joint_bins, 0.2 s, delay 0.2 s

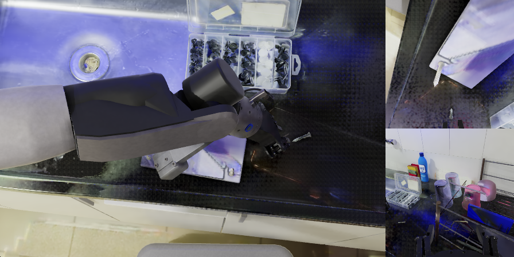R joints -50 29 92 -123 53 44 65, 258 -439 240, 90 33 -27, 34 -94 -1, 70. L joints -106 20 108 -97 63 -48 -7, 370 -102 58, 7 -48 -88, 91 39 -14, 17. Camera 157 9 861, 27 4 -96, 2 -100 -4

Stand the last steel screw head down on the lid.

128 128 128 128 128 128 128 255 126 119 129 131 121 128 117 61
